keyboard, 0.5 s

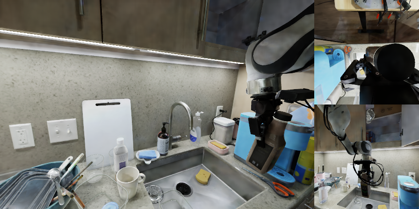R 385 206 391, 12 97 -19, -92 4 -40, 63. Camera 488, 1 21 98, 100 -4 0

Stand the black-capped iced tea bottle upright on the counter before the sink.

> a2 f101 s9 k5 l2 x40
